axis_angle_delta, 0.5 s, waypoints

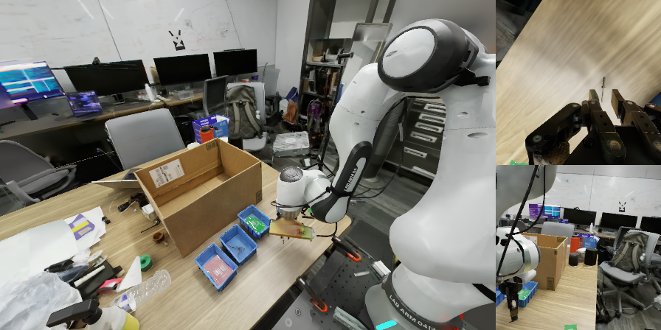R 373 26 38, 0 -2 -100, 76 65 -1, 20. Camera 99 395 738, 65 -47 -59, -62 -79 -5

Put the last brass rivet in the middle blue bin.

position: 0.0 0.6 -2.0; rotation: 0.95 0.29 -0.10 1.0; gripper: 2.0
